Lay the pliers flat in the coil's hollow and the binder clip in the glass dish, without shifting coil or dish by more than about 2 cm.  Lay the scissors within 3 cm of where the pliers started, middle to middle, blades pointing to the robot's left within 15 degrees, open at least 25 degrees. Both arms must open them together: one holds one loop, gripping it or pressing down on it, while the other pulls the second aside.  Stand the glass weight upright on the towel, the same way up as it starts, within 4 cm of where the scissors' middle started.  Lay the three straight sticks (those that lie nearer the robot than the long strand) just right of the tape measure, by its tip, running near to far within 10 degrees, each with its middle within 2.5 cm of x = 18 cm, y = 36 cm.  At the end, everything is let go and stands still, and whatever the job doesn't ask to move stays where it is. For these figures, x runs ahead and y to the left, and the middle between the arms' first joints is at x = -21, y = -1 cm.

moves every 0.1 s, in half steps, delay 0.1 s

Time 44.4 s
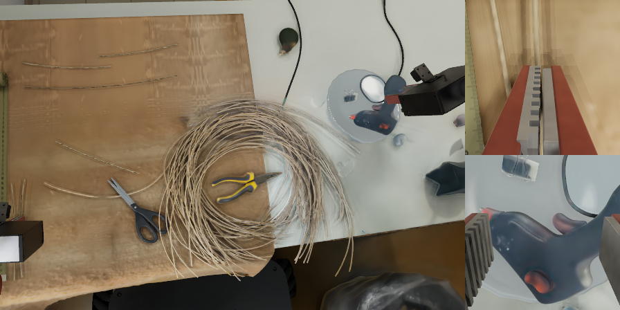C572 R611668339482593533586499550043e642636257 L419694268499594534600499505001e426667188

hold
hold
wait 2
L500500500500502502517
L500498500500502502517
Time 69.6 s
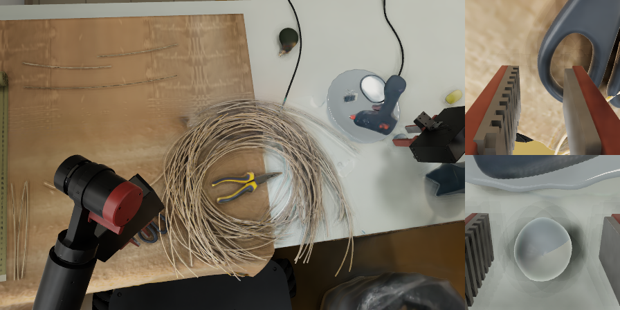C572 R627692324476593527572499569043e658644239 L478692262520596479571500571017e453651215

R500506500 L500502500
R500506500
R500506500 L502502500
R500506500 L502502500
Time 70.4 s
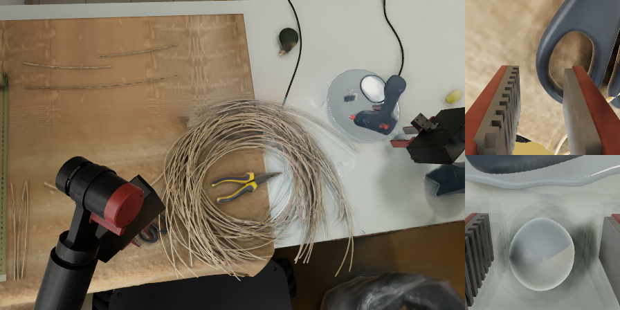C572 R627695324476593527572499569043e657644238 L478692262521596479570500571017e453652215

R500506500 L500502498
hold
hold
hold
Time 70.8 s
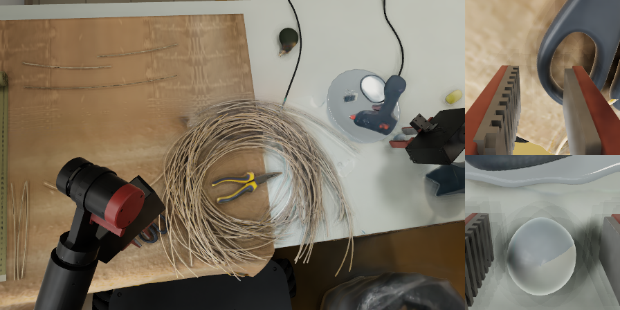C572 R627695324476593527572499569043e657645238 L478693261521596479570501571017e453652214

hold
L502504500
L500506500
L500506500
L500506500
L500506500
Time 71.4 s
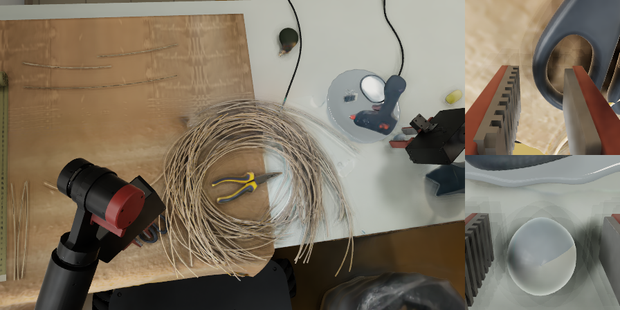C572 R627695324476593527572499569043e657645238 L479694262521596480570500572017e453652214

L500506500
L500506500
L500506500
L500506500
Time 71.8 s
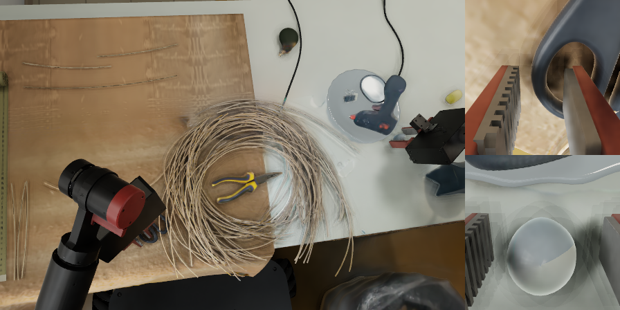C572 R627695324476593527572499569043e657645238 L479695262521596480570500572017e453653214

L500506500
L500504500
L498504500
L498506500
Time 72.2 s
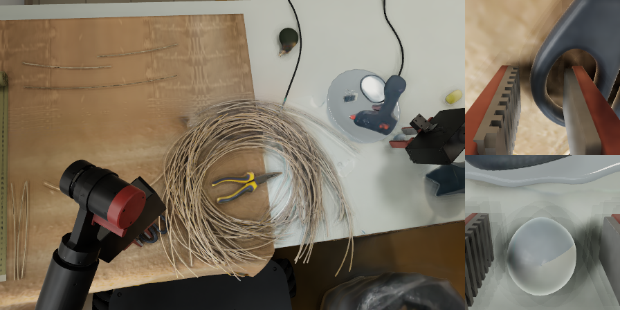C572 R627695324476593527572499569043e657645238 L479696262521596480570500572017e453653214

L500506500
L500500500
hold
hold
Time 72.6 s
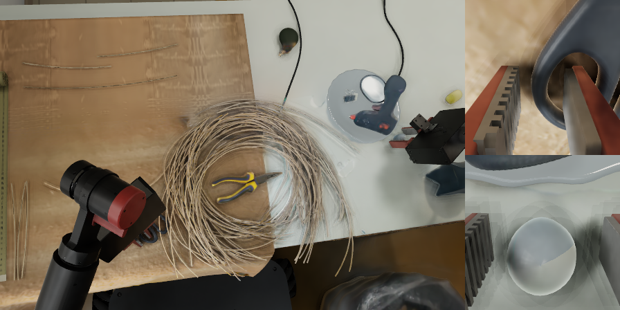C572 R627695324476593527572499569043e657645238 L479696262521596480570500572018e452653213

L500498500
L498496500
hold
R500500498500500500475 L500500500500500500482
R500500498500500500475 L500500500500500500482
R500500500500502500484 L500498500500500500492
R500500500500500500493 L500500500500500500492
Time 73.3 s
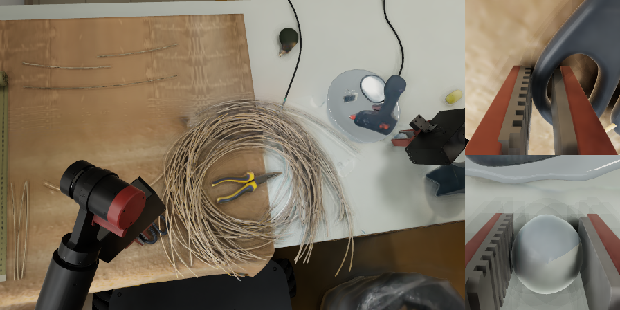C572 R627696324476593527573499569025e657645238 L479696262521596479570500571008e452653213

R500500500500500500493 L500500500500500500493
R500500500500500500493
R500492500500500500504 L490498498
R500482500 L478496497
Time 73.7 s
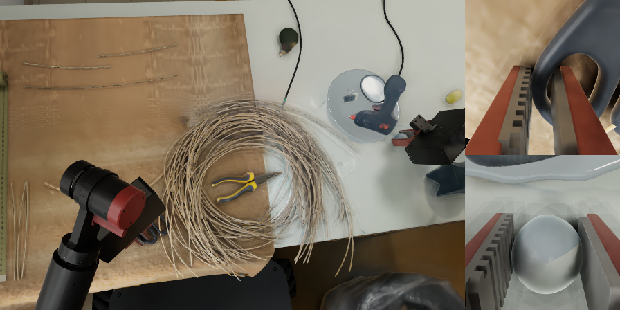C572 R627696324476593526572499569025e657645238 L478696261521596479570500571008e452653213

R500480500500500500490 L476496496
R500478500 L478494497
R500482500500500500504 L484496498
R502470502 L494480499
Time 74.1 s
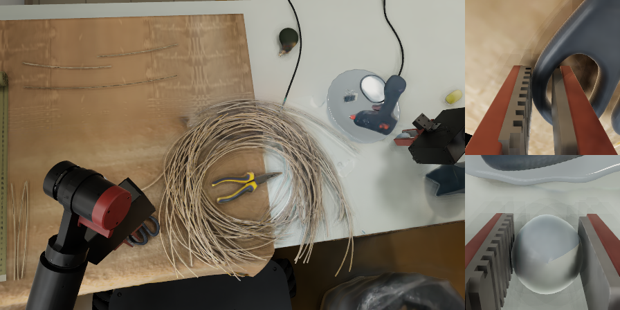C572 R627692323476594526572499569024e658643239 L473695261520596479570500572008e451653213

R502456500 L500462500
R492456499500492500500 L503466492500482500493
R484462496500484500500 L507476483500466500493
R490480498500490500500 L506490487500480500493
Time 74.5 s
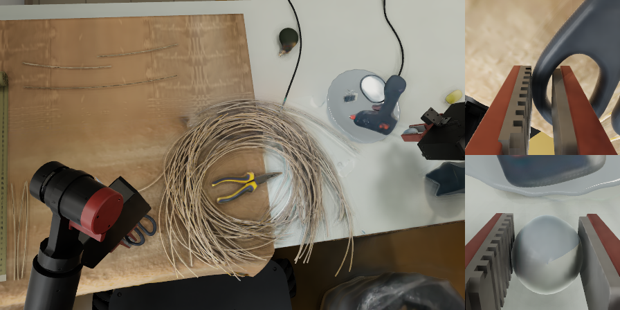C572 R626683323474594524568500573024e658641242 L473688259523596482560501580008e452653213

R498496502 L503498496
hold
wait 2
L500502498500496500493e501502496
L503506496500486502493e502508488
